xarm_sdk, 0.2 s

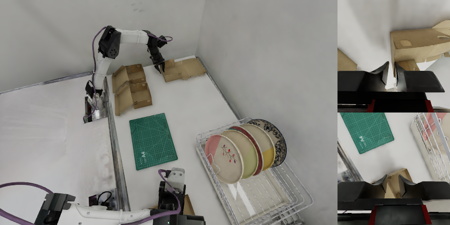R 283 -322 158, 30 61 -74, 90 -44 1, 35. L 461 445 53, 22 0 -97, 97 1 22, 21. Camera 253 -375 825, 16 51 -84, 95 -30 0
right.set_servo_cartesian([283.0, -321.9, 158.0, 179.5, -42.7, 64.5])
right.set_gripper_position(336)
left.set_servo_cartesian([461.5, 444.9, 52.7, 167.1, 0.4, 90.6])
left.set_gripper_position(197)

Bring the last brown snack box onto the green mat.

right.set_servo_cartesian([283.0, -321.7, 158.1, 179.4, -42.7, 64.4])
right.set_gripper_position(344)
left.set_servo_cartesian([463.1, 442.5, 39.1, 167.8, 0.8, 90.7])
left.set_gripper_position(108)
